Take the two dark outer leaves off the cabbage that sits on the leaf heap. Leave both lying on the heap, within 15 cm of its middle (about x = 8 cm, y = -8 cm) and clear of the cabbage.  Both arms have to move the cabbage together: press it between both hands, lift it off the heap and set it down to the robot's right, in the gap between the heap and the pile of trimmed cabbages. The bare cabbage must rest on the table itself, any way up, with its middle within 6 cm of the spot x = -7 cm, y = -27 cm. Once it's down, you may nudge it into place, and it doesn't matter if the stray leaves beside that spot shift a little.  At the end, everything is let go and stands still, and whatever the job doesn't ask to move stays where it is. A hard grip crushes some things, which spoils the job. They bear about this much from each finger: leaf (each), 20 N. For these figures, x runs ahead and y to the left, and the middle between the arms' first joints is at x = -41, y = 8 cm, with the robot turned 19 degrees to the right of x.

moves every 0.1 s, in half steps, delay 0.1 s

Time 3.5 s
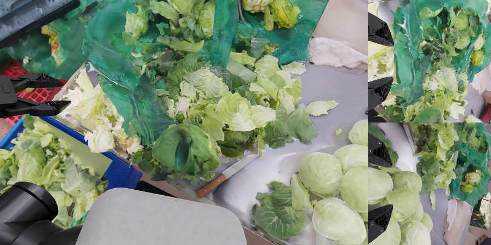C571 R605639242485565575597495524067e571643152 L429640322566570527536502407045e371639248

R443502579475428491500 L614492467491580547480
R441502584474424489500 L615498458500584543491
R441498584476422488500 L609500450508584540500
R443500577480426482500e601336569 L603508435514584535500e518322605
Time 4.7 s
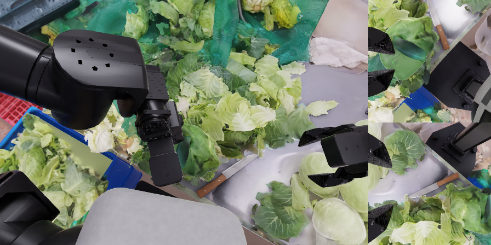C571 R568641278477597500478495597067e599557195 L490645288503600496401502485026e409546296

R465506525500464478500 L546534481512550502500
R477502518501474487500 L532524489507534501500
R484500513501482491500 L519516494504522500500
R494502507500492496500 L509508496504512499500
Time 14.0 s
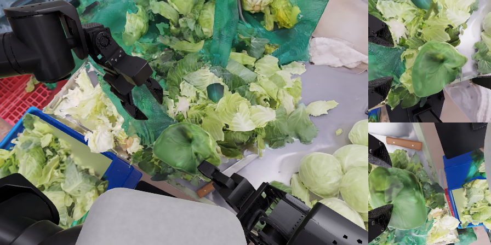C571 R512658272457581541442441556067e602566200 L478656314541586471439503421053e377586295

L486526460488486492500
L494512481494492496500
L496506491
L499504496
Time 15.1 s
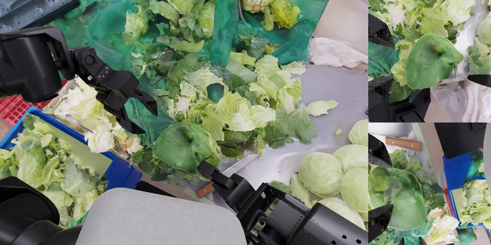C571 R512659272457581540442441556067e602566202 L476660307549581469447501415053e370593288

hold
R500504506500496500500
R500506511499494498500
R502516521499494496500
R497520525499492496500
R494524522
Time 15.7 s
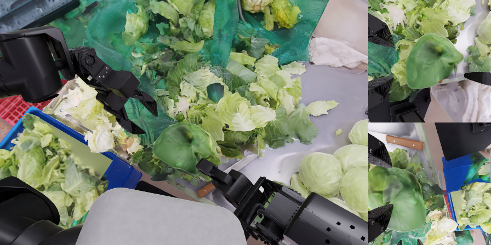C571 R512661274457582538438442554067e601565205 L476660307549581469447501415053e370593288

R490522517
R491518510
R493514509
R494510507
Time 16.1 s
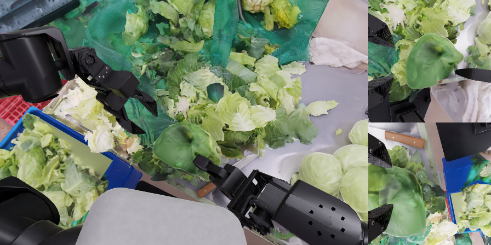C571 R510666278457582537437443553067e599565213 L476660307549581469447501415053e370593288

R495506504
R498502505500498500495
R500500504500498500495
R501498504500500500490
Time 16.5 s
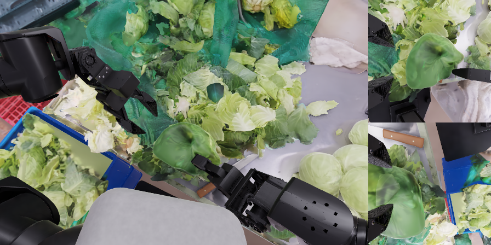C571 R510667278456582537437443553064e599565215 L476660307549581469447501416053e370593288

R501498502500500500490
R501498502500500500491
R503500501500500500495
hold
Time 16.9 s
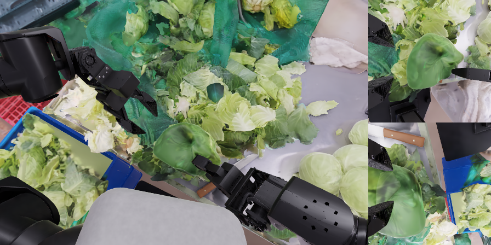C571 R509667278456582537437443552055e599565215 L476660307549581469447501416053e370593288

hold
hold
R500498500500502500495
R502498499500502500505
R502494499
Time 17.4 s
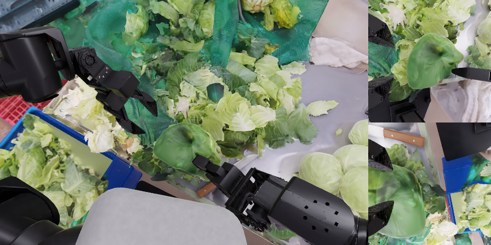C571 R510666278456582537437443553054e599565214 L476660307549581469447501416053e370593288

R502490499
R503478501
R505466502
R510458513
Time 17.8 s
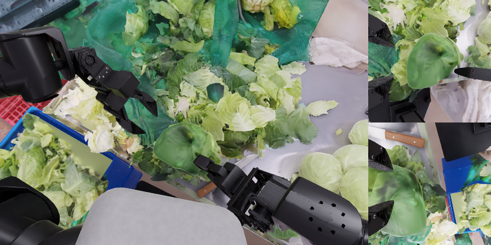C571 R511664278457583536437444554054e600565212 L476660307549581469447501416053e370593288

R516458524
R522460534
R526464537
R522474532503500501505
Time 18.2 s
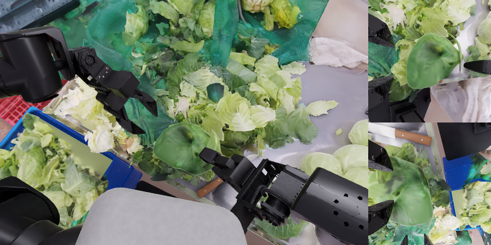C571 R515656283456582536437443553051e600563207 L476660307549581469447501416053e370593288

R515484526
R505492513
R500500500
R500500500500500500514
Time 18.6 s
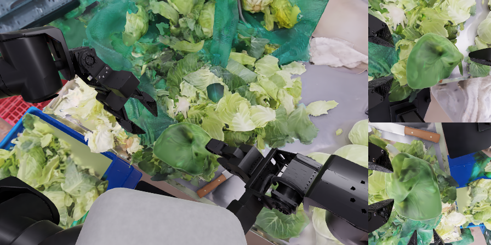C571 R517654286456582537438443553048e600563206 L476660307549581469447501416053e370593288

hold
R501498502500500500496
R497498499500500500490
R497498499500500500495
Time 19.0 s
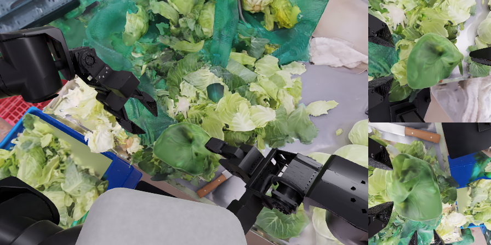C571 R517654286456582537438443554052e600563206 L476660307549581469447501416053e370593288

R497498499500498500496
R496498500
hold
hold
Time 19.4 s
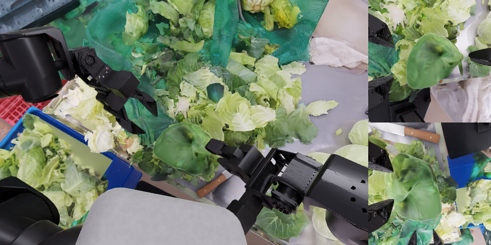C571 R517654286456582537437443553049e600563206 L476660307549581469447501416053e370593288

hold
hold
R501504493498500512523
R502510484496502521523
R513522473491506536518
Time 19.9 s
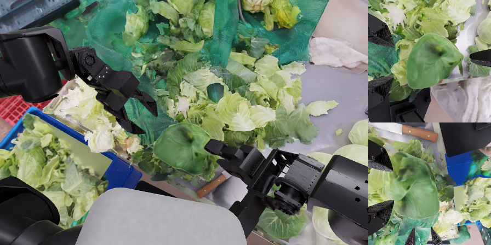C571 R517654284450579536442439554065e602567203 L476660307549581469447501416053e370593288

R513526462487504548507
R519528467486506546500
R517526472489506541500
R511520480492504529500
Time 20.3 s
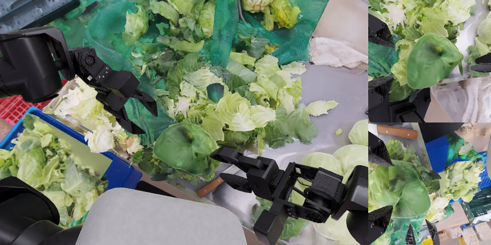C571 R518657277427561531465427559071e607578195 L476660307549581469447501416053e370593288

R510518487493504516500
R504508494497502508500
R503506497
R502502499
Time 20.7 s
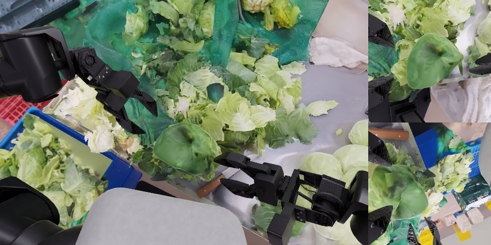C571 R520660276423556531471427561071e607582194 L476660307549581469447501416053e370593288

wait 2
R494506502
R487512505
R480518508
R473522509
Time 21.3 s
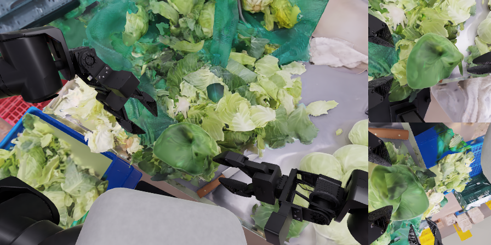C571 R518662277423556531472427562071e607582197 L476660307549581469447501416053e370593288

R474520506
R477516503
R486510502
R490506502
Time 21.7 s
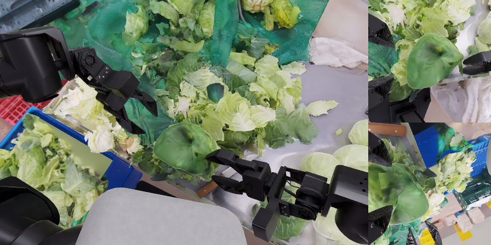C571 R514665278423556531471427562071e607582202 L476660307549581469447501416053e370593288

R494502502500498500495
R498500501499500498495
R500498500500500500490
R499498498500500500490
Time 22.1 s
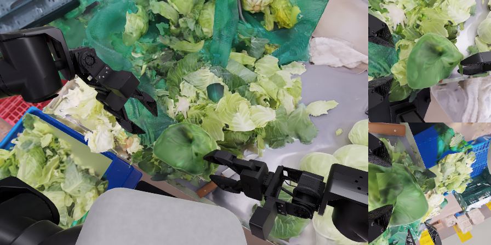C571 R513665278423556531471427562067e606582204 L476660307549581469447501416053e370593288

R501500502500500500490
R500500500500500500492
R500500500500500500495
hold
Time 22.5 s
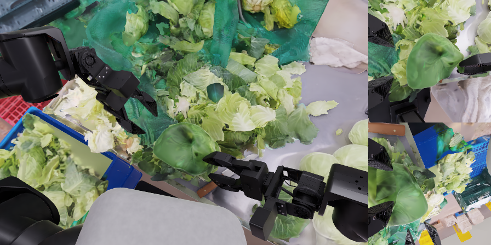C571 R513665278423556531471427562055e606582203 L476660307549581469447501416053e370593288

hold
hold
hold
hold
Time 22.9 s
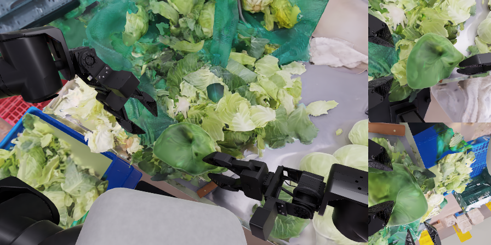C571 R513665278423556531471427562055e606582204 L476660307549581469447501416053e370593288

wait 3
R499500498501494502500
R500500494502486506500
R503504497504484505495
R506508498503486503495
R505508496500488504490
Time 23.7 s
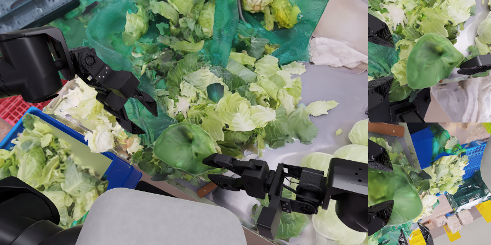C571 R513665277419553524468425558053e606583208 L476660307549581469447501416053e370593288

R507508495497488508490
R507508497495490509490
R508510499492492507490
R508510499490496508490
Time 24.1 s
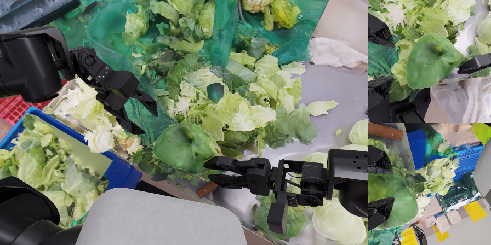C571 R514666275414548515468425557040e604585214 L476660307549581469447501416053e370593288

R507510501490498508490
R506508500490500506490
R504506500491502506490
R506508498493502503490
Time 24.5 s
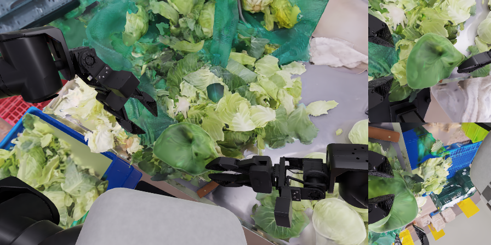C571 R515667275411544511472427562027e604587218 L476660307549581469447501416053e370593288

R504508499494502502490
R502506499498502501493
R501504497
hold
